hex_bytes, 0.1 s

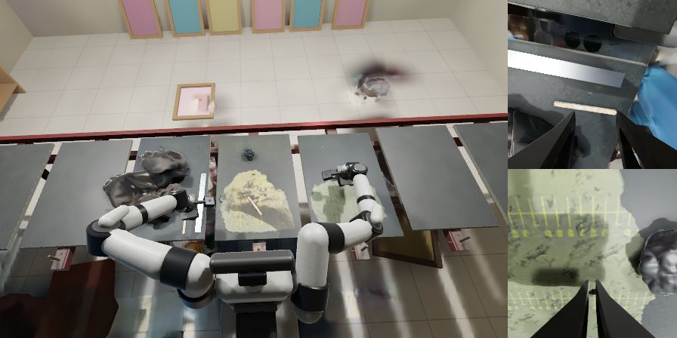R 402 1174 629, 1 100 -2, -2 2 100, 7. L -293 1094 444, 0 100 0, 22 0 -98, 39. Camera 1196, -2 85 52, 100 2 0

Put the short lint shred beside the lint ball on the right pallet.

8018018047FD7F7819F998008008008008008008FC
